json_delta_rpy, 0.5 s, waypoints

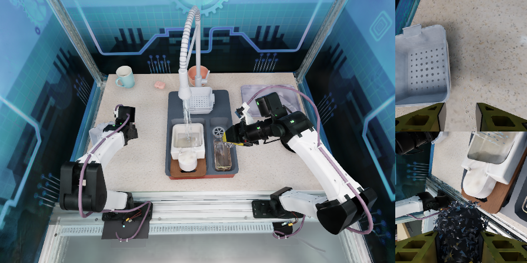R 186 -91 274, 6 79 -61, 21 -61 -76, 31. L 327 348 104, 49 39 -78, 30 -92 -26, 27. Camera -166 13 940, 50 0 -86, -1 -100 -1

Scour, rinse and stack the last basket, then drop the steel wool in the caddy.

{"right": {"rotation": {"roll": 0.1, "pitch": 0.0, "yaw": 0.0}, "grip": 0.00}, "left": {"position": {"x": -9.5, "y": 19.6, "z": 3.9}, "rotation": {"roll": 1.6, "pitch": -2.6, "yaw": 4.9}, "grip": 0.30}}
